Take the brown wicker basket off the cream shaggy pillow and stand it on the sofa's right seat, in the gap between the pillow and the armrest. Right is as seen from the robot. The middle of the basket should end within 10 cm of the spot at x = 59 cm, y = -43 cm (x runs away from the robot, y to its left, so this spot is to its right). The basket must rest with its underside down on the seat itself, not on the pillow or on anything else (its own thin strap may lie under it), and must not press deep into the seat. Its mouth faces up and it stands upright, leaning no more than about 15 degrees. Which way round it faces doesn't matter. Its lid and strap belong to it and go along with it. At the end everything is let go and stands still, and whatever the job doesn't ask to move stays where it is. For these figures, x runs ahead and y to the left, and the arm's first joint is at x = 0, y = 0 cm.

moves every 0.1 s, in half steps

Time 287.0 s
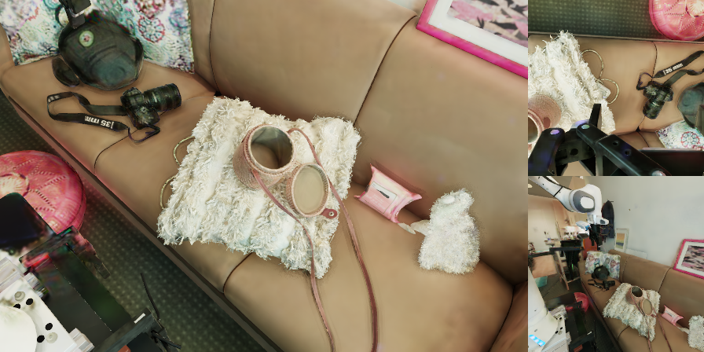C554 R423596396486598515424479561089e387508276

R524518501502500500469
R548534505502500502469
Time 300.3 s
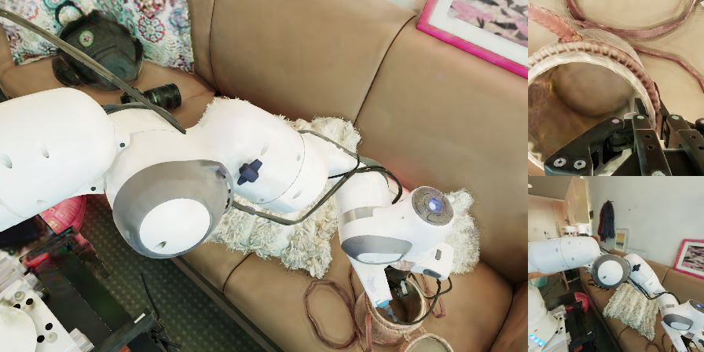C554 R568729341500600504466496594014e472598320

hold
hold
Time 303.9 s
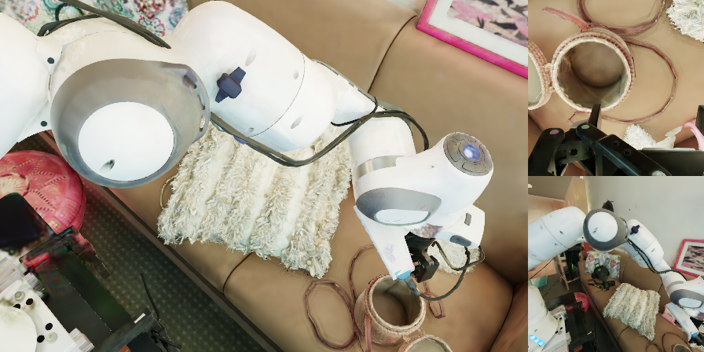C554 R568697341499600505466495594089e469569323

hold
hold
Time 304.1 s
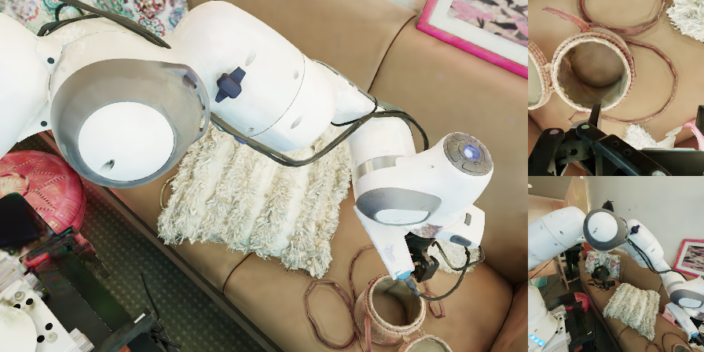C554 R568697341499600505466495594089e469569323

hold
hold
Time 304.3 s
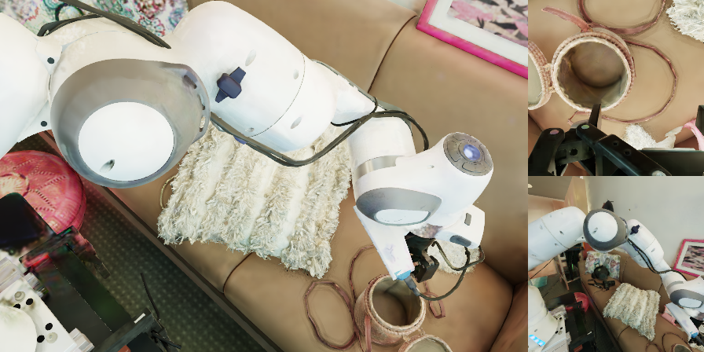C554 R568697341499600505466495594089e469569323

hold
hold
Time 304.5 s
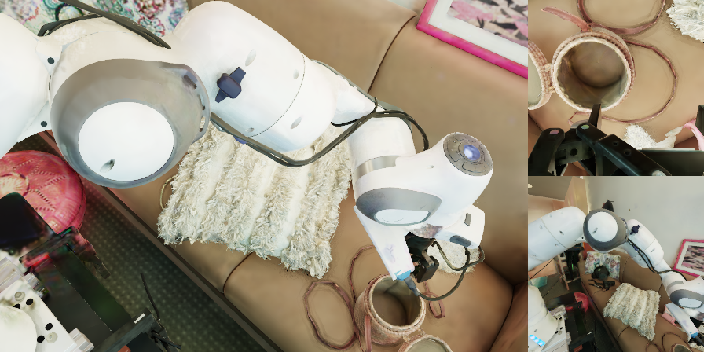C554 R568697341499600505466495594089e469569323

hold
hold
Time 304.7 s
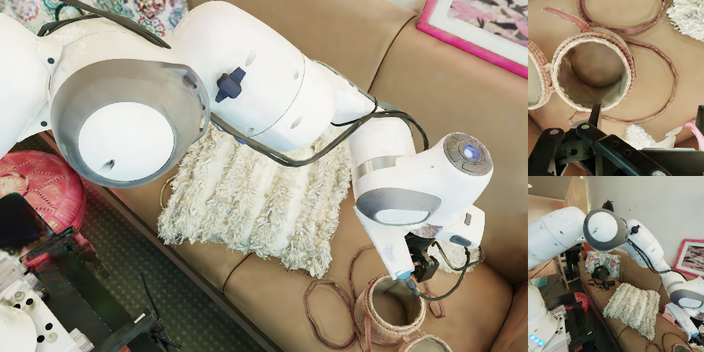C554 R568697341499600505466495594089e469569323

done
